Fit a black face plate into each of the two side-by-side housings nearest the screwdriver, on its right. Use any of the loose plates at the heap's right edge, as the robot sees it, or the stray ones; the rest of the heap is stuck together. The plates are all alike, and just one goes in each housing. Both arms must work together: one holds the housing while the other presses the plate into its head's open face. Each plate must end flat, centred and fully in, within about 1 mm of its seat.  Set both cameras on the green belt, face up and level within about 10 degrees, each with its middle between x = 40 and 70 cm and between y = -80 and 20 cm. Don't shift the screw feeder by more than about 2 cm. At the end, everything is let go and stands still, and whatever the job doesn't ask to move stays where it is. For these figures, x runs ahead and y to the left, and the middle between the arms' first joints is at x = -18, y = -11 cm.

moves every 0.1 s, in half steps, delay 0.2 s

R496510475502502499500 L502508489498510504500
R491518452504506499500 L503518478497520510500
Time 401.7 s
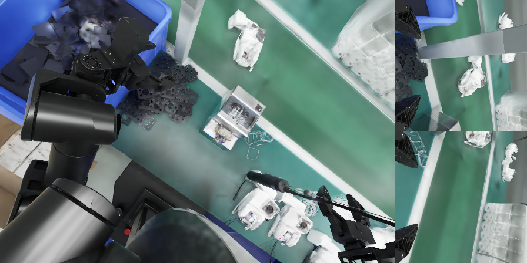C578 R640634218529558576594497467092e558624126 L505636314563559550562500421093e440624215

R486532425504510502500 L501530464496532515495
R485534414506510501500e416434408 L502536453496540518495
R487540402503512500500e428408384 L502542449496542521491
R488546397501512502500 L502546446494544522493
R483546400501510502500 L502546443494546522491
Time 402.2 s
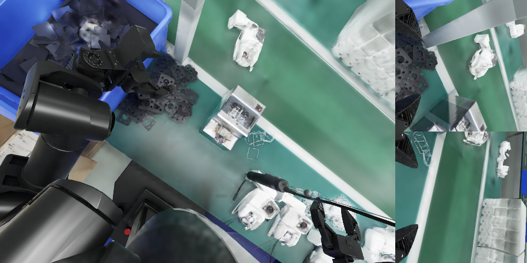C578 R637638203535552578592497461092e543614114 L507642305567568529536504407088e429618219

R481546402502510503500e458398427 L504546445494546522494
R481544404502510503500e467404440 L500548443495546524492
R481546404502510503500 L495550444495546524495
R483540420502508503500 L481560444499546526493
R486534435502508503500e492454479 L469568446502544526495
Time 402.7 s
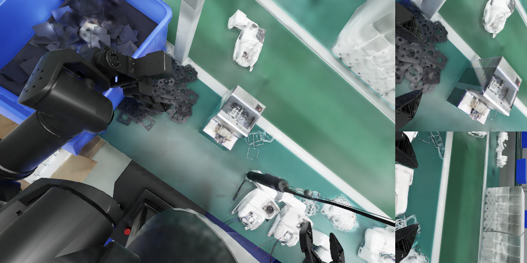C578 R634646181542547578588499453092e532592097 L508653291559581499495503400076e416607229

R490518467e508462474 L452580443502542529492
R492512486 L444588445506542531494
R496502501 L439586448507540530493
Re526472475 L442582449508536527500
Re536462468 L452566459506528521500
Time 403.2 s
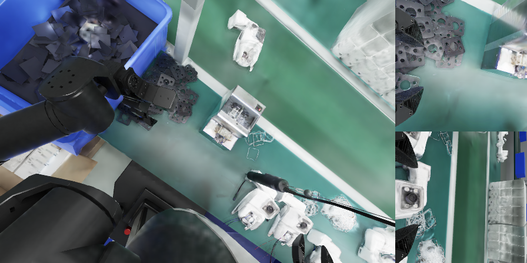C578 R632650172544547577587500450092e531583093 L497672279535593487457503410067e409596238

R493506498 L462550463502522516500
L480526483502510509500
Re518484487 L491510492
Re519482486
hold
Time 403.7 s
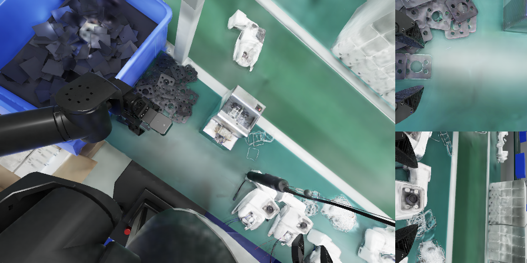C578 R632650172544547577587500450092e534580090 L490682272522597486444501417064e406591242

hold
hold
hold
hold
hold
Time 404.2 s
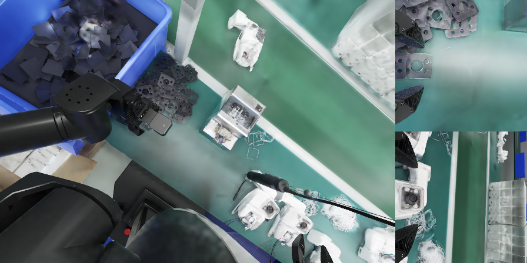C578 R632650172544547577587500450092e536578088 L489682272522597486444500417064e406591242

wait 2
L501504502500502500500
L501510502499504498500
L502512499
L500512497499502498500
L503510498
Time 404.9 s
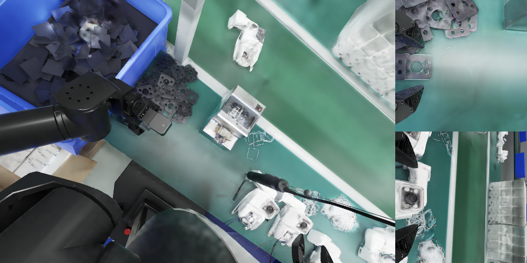C578 R632650172544547577587500450092e536578088 L489683273522597485442501418064e406591242

L502510499497502500500
L503510498
L500512497499502498500
L502512496
L499512496
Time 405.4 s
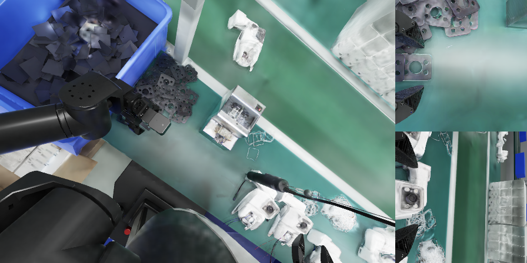C578 R632650172544547577587500450092e536578088 L490686273522596485441501419064e407591243

L502510496
L503510498
L503510498
L503508498
L503508498
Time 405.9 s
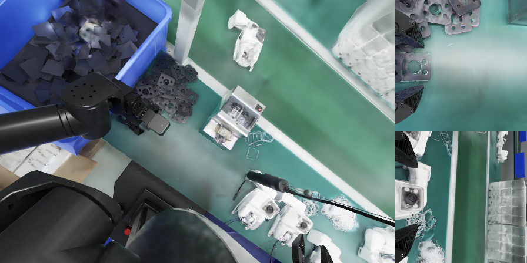C578 R632650172544547577587500450092e536578088 L489689273522596484441501419064e407592243

L503508498
L502508496
L503508498
L500500500
L500500500
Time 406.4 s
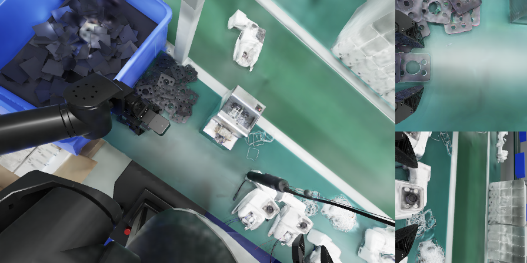C578 R632650172544547577587500450092e536578088 L490690273522596484440501420066e408593243

hold
L502498499
hold
R510524513 L500498497500500500477
R519548526 L500498497500500500478
R519564528e556534495 L499500498500500500483
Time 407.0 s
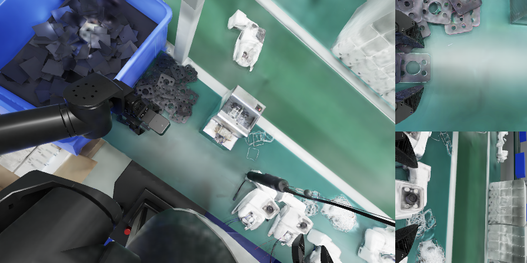C578 R633652173544547577587500450092e538580088 L490689273522596484441501420060e408593243

R514568525e561530494 L497500500500500500492
R504568515 L497500500500500500494
R501562512 L497500500500500500494
R502534506498500501460 L510500490501500502495
R501510504498500501460e524494492 L524500479500500500505
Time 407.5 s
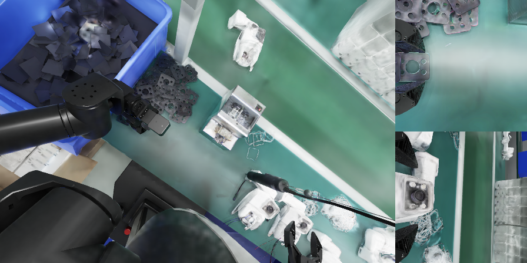C578 R636668177544547577587500450092e547587088 L490689273523596484440501420049e408593242

R502498503499498498460e525484486 L548484477498492494500
R497500502500498500460 L558468484496486491500
R498500501500500500460 L574440505495474484500
R498498501500500500460 L580422520496462478500
R504470502e515474486 L587410530495458474500
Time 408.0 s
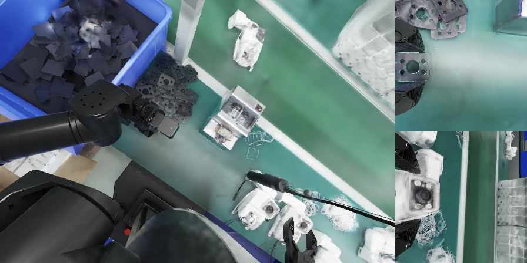C578 R636670178544548576587500450077e551587087 L500683270529595485450501413049e412599240

R510444503e516458478 L590406527494458472500
R520410510 L592404533495456474500
R526392515 L596404531494458472500
R538416561502492496490 L600410537496462475500
R544452602502488496490 L602418546496464478500
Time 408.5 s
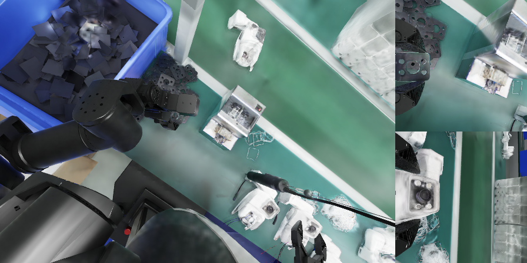C578 R639655179543549576586501450077e556582085 L521661278552585497489503401049e424612238

R547474625503488498490 L608430557498472481500
R546480631503488498490e597574540 L608440564501476484500
R537490632503486498490e597576552 L604454572502480489500
R532488636505486496490 L611468564498486491500
R515494636503482498490 L609476568498488494500
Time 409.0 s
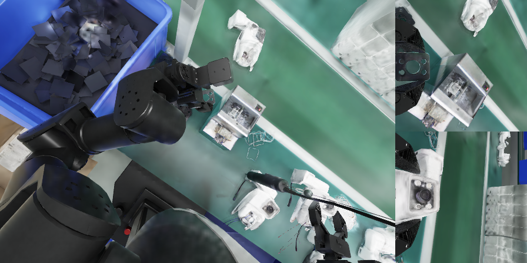C578 R650651207536549579591500459077e576590091 L544645295562577513517502402049e452622249

R499498636502480499490 L604472575501486494500
R483504633502480499490 L606478565501488494500
R473504633502478499490e562548586 L610486553499490498500
R461508627502478499490e547550590 L610504520496496505500
R456504628504478499490 L609518495496502508500e605470494
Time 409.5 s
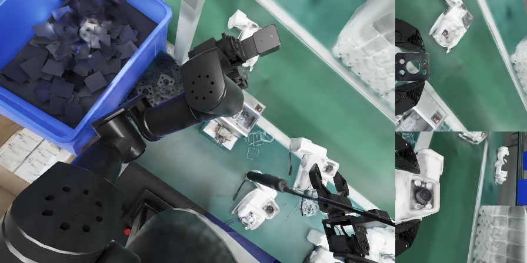C578 R648653239522549584597500475077e597602108 L571641312563575520529501404049e483621254

R445510624503476500490 L599532468496508511500e588476481
R442512619502476499490 L586540455495510514500
R439510618502476499490 L566534458497510512500
R439510618503476500490 L550524470497508510500
R439510618503476500490e500530610 L526510485499504506500
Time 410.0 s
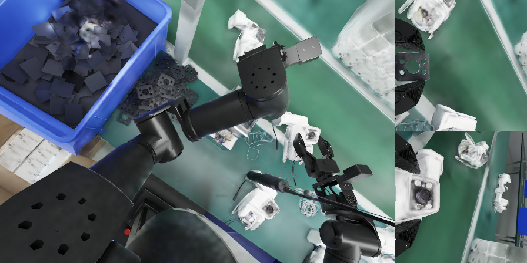C578 R634658269503549587600500496077e605612132 L593649306556582514524500403049e502615255

R441510617502476499490e494524612 L508500497
R442510616502478499490
R445508614502478499490
R452512593502482499490
R464516575502488499490
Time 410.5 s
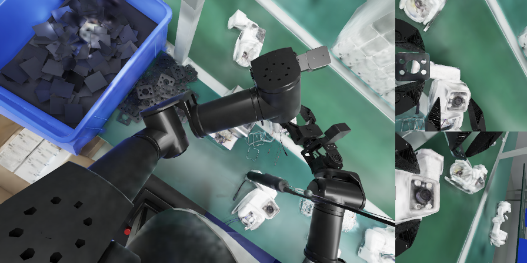C578 R618663298484549586598501518077e605617157 L596650305554583513523501403049e504612257

R480526540502494499490
R489526518
R498524504
R500514503
R502510503
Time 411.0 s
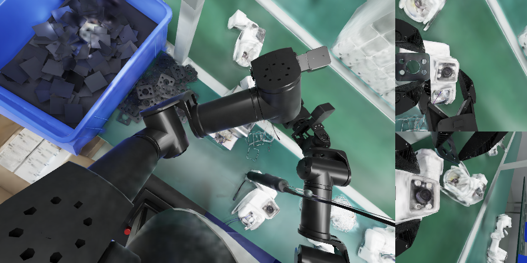C578 R612669307480548585597500523077e603616171 L596651304554583513523501403049e504612258

R501510502
R501504502
R503504500
R502504499
R502504499
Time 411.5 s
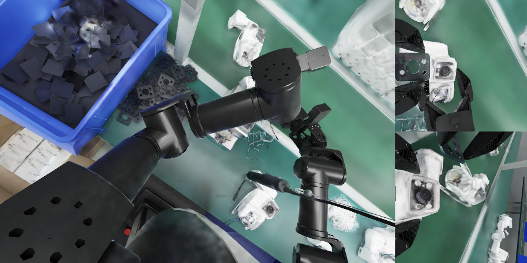C578 R612670308479547586597500523077e602617172 L596650304554583513523501403049e505611258

R502504499
R502504499
R502504499
R502504499
R502504499
R502504499 L522504503
R502504499 L544508505498500504500
R502504499 L554504512499500506500
R502504499 L558504517500500507500
R502504499 L552508516500500507500
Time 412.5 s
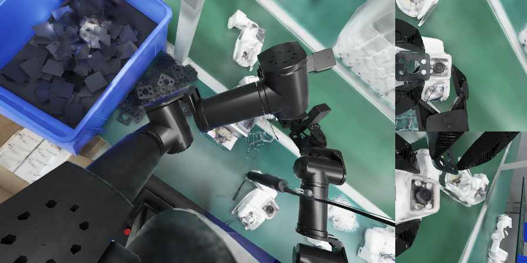C578 R612670308479547586597500523077e602617172 L604653304552584512522500402049e508606262

R503504498 L546514518
R502504499 L534522515
R502504499 L520528513
R502504499 L508520507
R503504498 L499508506
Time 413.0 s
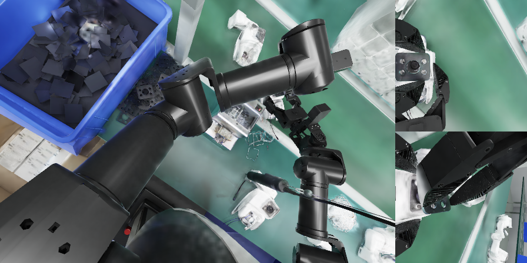C578 R612670308479547586597500523077e602617172 L616657306550586511522500402049e514594269

R502504499
R502504499
R503504498
R502504499
R502504499
R502504499
R502504499 L498504501
R502504499 L497508500
R502504499 L497512500
R502504499 L497514500e496490511
R503504498 L498512501e495486514
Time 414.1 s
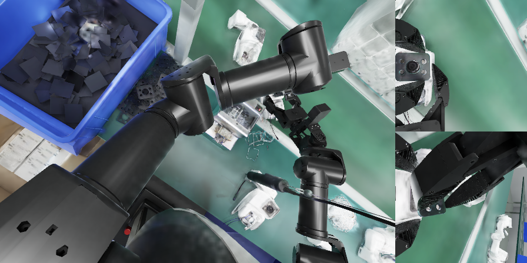C578 R612670308479547586597500523077e602617172 L616658306550586512522500402049e514592270

R502504499 L495512504
R502504499 L497510500
R502504499 L498510501
R502504499 L497512500e499490508
R502504499 L497514500e497490510
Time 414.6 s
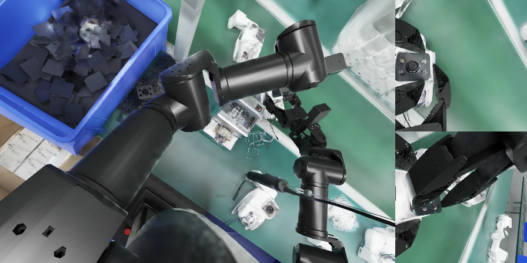C578 R612670308479547586597500523077e602617172 L616660307550586512522500402049e513591272

R502502499 L494516499
L494516499
L494514499
L494516499
L494518499e498492507
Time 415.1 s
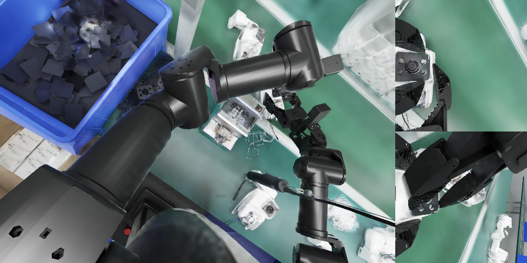C578 R612670308480547586597500523077e602617172 L616662307550586512522500402049e513591273

L500500500
L500500500500500500500
R500504497 L502506499
R500504497 L502504499
L502500499500500500514
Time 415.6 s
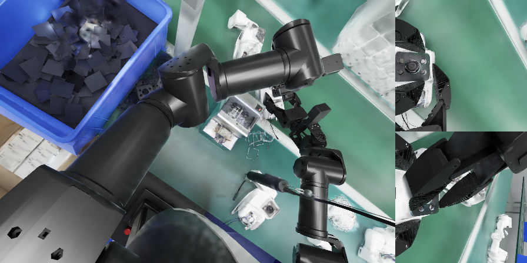C578 R612670308480547586597499523077e602617172 L616662307551585511522500403049e512590273

L502500499500500500509
L496488498500500500507
L495476496e488488517
L488480497500500500475e480492520
L479490506503500500475
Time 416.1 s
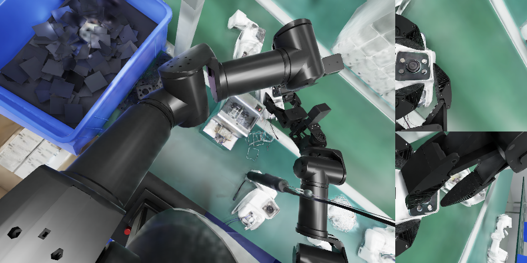C578 R612670308480547586597499523077e602617172 L616660305551585510522498403057e512590274

L484502499500500500481
L495506496500500500493
L499512498
L500518500e496494508
L496520498e494492509
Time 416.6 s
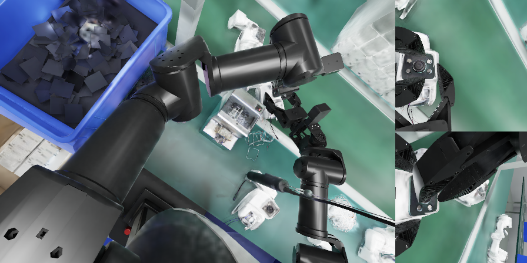C578 R612670308480547586597499523077e602617172 L614659306551585512523500403033e509590276

L490516507
L494510505
L492510506
L488484504
L485458504
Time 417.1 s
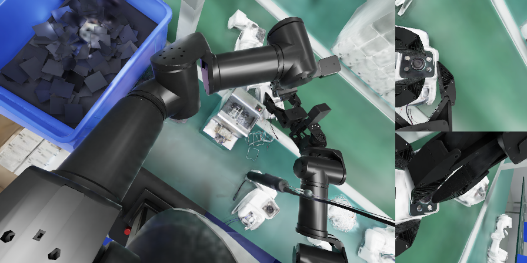C578 R612670308480547586597499523077e602617172 L614661305552585511522499402033e508589277

L495462504
L504480502
hold
hold
hold
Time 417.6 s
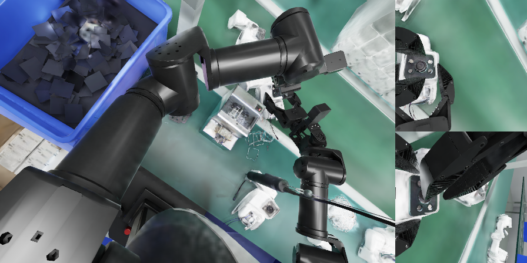C578 R612670308480547586597499523077e603616172 L612656306551585512522500403033e504589279

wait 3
L487474502
L475446504
R515478504 L447428502502506489500
R530452510498502501490 L421426494504510482500
R576450498503514500490 L384452492504514479500e330526540
R608450487507524500490 L377464480505518474500e300514527
R626472468504530499490 L361490485506518481506
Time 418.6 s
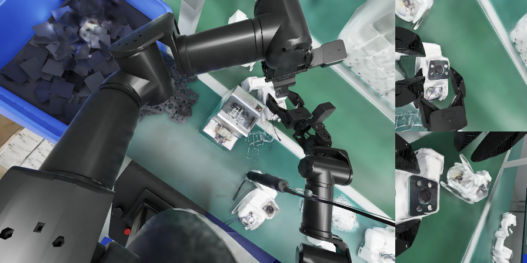C578 R619666307483549585598501519077e605615171 L597641303561579508515498401033e484590284

R626480465504532499490 L358502477503518488506
R628480464504532499490 L359512486503518498515
R630482463503532500490 L360520487502518503512
R633482460503532500490e499502498 L366530488502514509517
R631482461506532501490e496502505 L364542485502512513512e398440464
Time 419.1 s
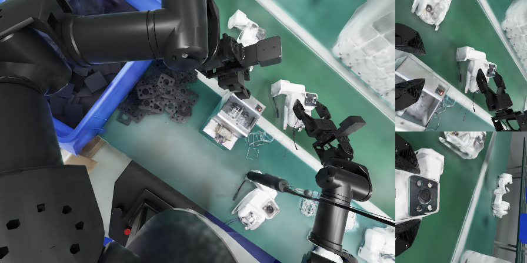C578 R651665296508549587600500491077e608614165 L563640298569572498498500400046e443586284

R624482465506530501490 L373556478502510523512e428454471
R618482467504528499490 L378570471501506532507
R591488484506520498490 L398580464502504539505
R566500495506512498490 L404592462504502545500
R534508505504504499490 L452596463504502542500
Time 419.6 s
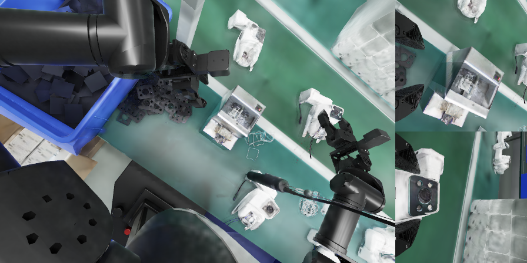C578 R681666285529549582594500466077e609613167 L530656293550587496491500400061e428578279

R516502511 L486602471503500540500
R505498514 L522582476500502527500
R501500512 L532562486499502518500
R499498508502500499517 L522532496500500510500
R498498507500500500517 L510510497
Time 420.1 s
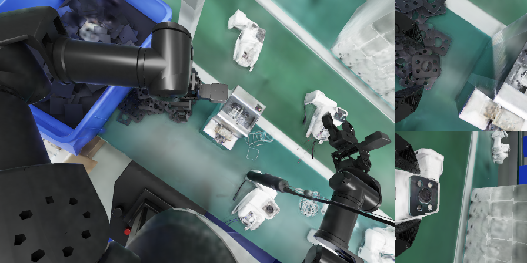C578 R685670285531547582594500465077e610612170 L525678288521598498491500400062e441591281

R498498504500500500514
R501492504503500500507
R500490507
R500490507
R499492506
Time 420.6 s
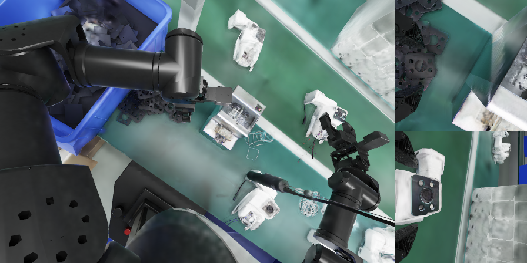C578 R685671285531548582593500464093e609612171 L526679287519598498491500400062e446594282

R500494503
R500496503
hold
R498472494
R495444486
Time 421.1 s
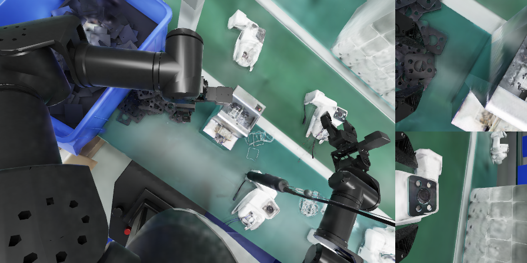C578 R685670286531547583593501464093e609612169 L526679287519598498491500400062e446593282

R482420466500502497500 Le497482510
R466416448 Le497478512
R438442424500506497500e456536405 L495500506
R423470408500510497500e428544401
R409492398500510503500
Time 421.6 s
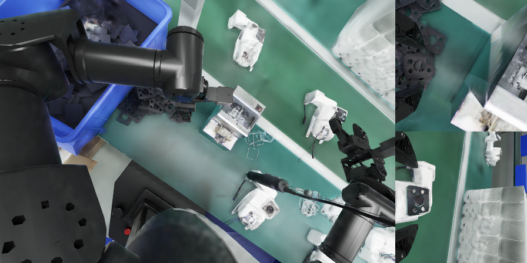C578 R678652276534547582592500462093e605616154 L526679287519598498491500400062e446591283

R412492396500510503500 Le497476512
R413492398500510500500 Le498474514
R412494399499512498500 L496502505
R410494397498512501500 L500500500
R408494397498510501500
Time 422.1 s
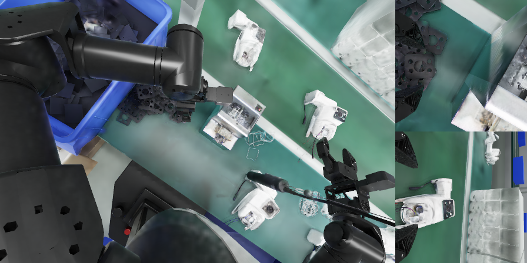C578 R656649251542547578588500452093e585621129 L526679287519598498491500400062e446589285

R412494396498510501500e383470411
R412494396498510501500e381452412 Le498476511
R412494396498512501500 Le500474513
R411496394497512500500 L496502505
R409500398497510502500e409378406
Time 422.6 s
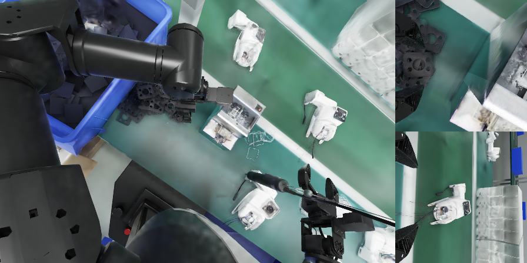C578 R634646226549546574583501444093e558611107 L526679287519598498491500400062e446587286

R406508401495508504500e428360414
R407516410495506504500
R408524414496504505500 Le499478508
R412528423496502505500e480384463 Le499478508
R416536428495502504500e504402469 L495500504
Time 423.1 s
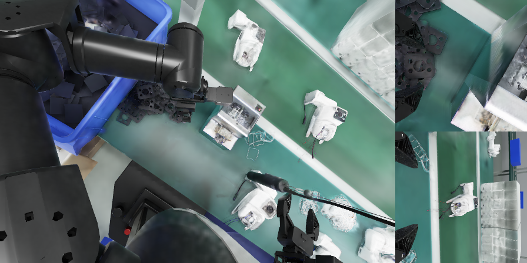C578 R613644204555545571579500438093e539583090 L527679287520598498491499400062e447586287

R426534445495498504500
R438530454495498504500
R466516475e516474491
R487512490e523492490
R496502501
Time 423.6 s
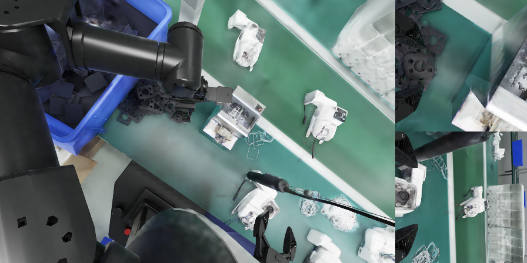C578 R599650191555547569578500438093e536566085 L526679287519598498491500400062e447584287

hold
hold
hold
R506526508498510501500 L504514502502498496500
R514552515498518501500 L507528502504496495500
R513564520503516500500e516582515 L499534498
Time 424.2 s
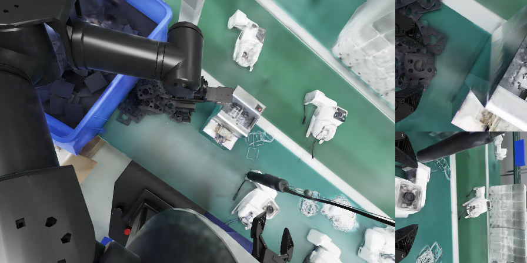C578 R599652191556548567577500436093e538568085 L527679288521598499492501400062e447584287

R512568519503510500500e534578512 L500532497500496500500
R505564516 L503526498
R506556511 L500524497
R504532505500500500460e519528506 L500514497
R501510502500500500460e519510498 L501506494
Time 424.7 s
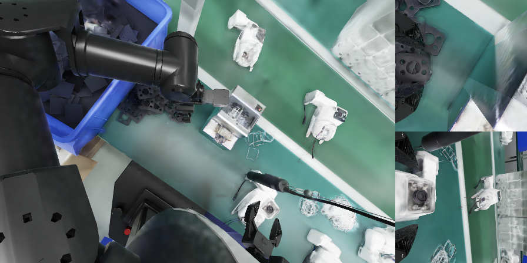C578 R601668195561548563571500430093e540583088 L527687288522598501495502400062e446586286

R500498503502500499460 L503502498
R498498501500500500460
R498498501500500500460
R498498501500500500460
L502502499500502500480
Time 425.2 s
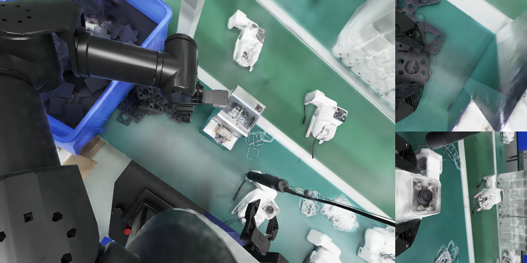C578 R601669195562548563571500430077e542585089 L527687288522598501494502400062e447587286

L499502498500502500480
L500500500500500500485
L501498502500500500494
L500498500500500500495
L500500500500500500495
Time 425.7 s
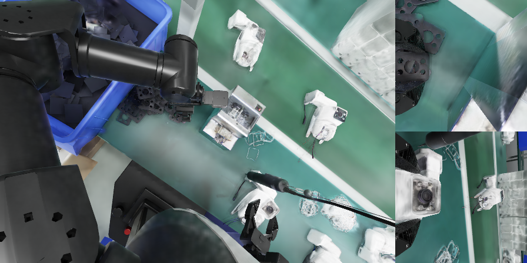C578 R601669195562548563571500430077e543584088 L527687288522598500494502400048e447587286

L500500500500500500505
hold
R511474492
R521452482
R547440502 L500472500
R565442526500496500490e545494486 L500446500
R580452570503496498490e555546506 L517414512502496486500
R584472599502494496490 L529396518502492473500
R585476614505494496490 L538392527501488462500
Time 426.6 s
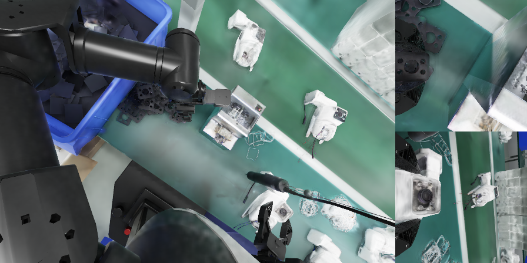C578 R612659198560550562572500431077e550585088 L528678287524597499495501400048e443583286

R588472614506496495490 L546394531501486454500
R579476618506490495490e562604579 L554404539500482457500
R571480622505484496490e568594587 L565412546502482463500
R558482627503478498490 L580430557502480473500
R544482632505470496490 L588444564501478482500
